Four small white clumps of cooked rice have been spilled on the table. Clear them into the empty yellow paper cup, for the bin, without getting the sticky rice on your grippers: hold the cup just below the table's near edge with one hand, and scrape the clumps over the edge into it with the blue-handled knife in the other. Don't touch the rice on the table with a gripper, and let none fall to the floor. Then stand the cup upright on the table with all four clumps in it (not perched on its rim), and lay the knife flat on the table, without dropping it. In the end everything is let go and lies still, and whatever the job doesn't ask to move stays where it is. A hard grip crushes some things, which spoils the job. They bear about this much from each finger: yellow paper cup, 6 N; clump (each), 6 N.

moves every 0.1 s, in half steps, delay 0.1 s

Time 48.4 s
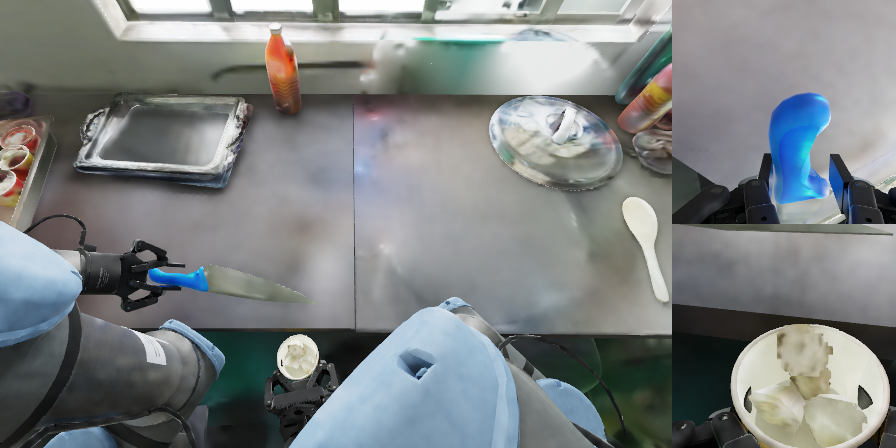C561 R477692280483548586598500519074 L415670316566572523515458590043

R506468500 L497506514488496502490
R506468500 L497506514490496503490
R508468501 L496506516490498503490
R508468501502500501500 L498506516491496501490
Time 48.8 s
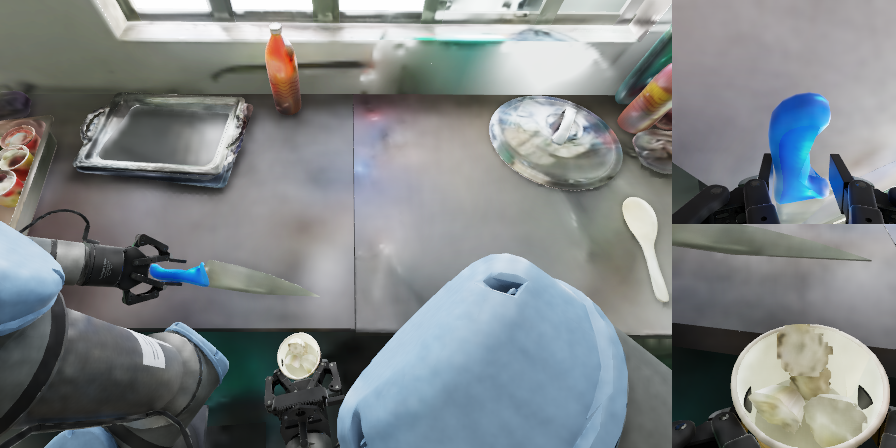C561 R478686280483548586598500519074 L414671318564574520513464593043

R508468501 L496506516491498501490
R506468500 L497506514491496501490
R506468500 L496506516490498503490
R507470503502502501500 L497506514490496503490
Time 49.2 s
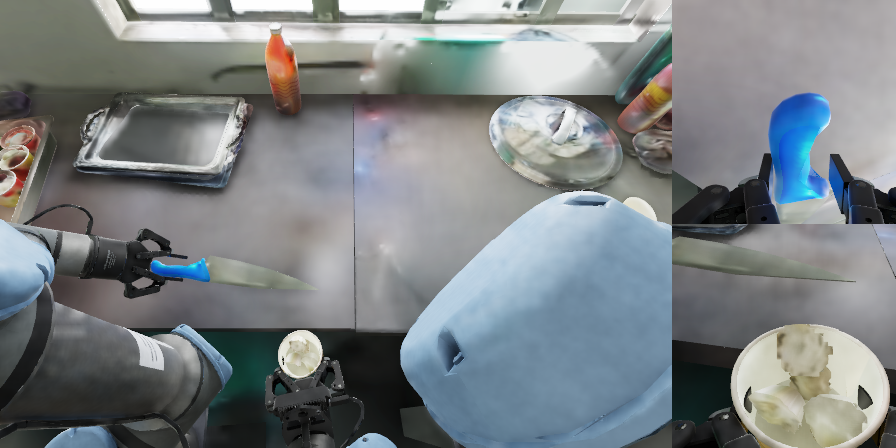C561 R479680280483547587598500520074 L414672321563576516511470595043

R507476509 L496506516490496503490
R507482514 L497506514491496501490
R506490522 L498506516489496500490
R508494529 L497506514491496501490
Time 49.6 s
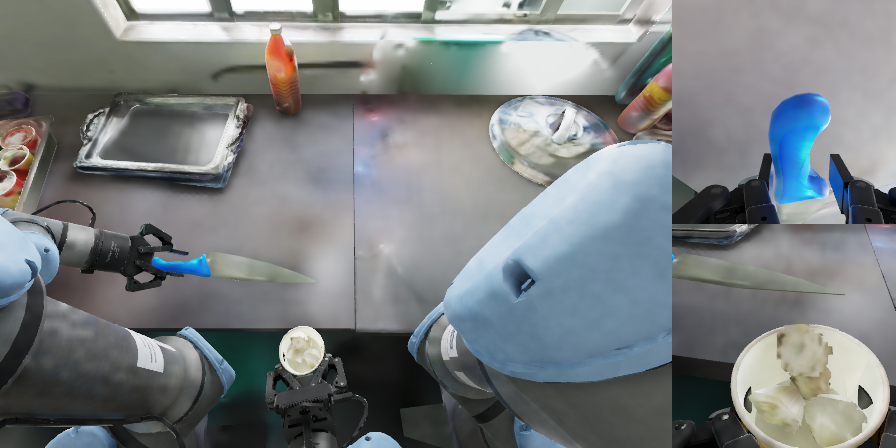C561 R480676282483546587598500519074 L413673323562577513509476597043

R506498533 L496506516490496503490
R506500533 L496506516490498503490
R507500535 L498506516489498500490
R507500535 L498506516491496501490
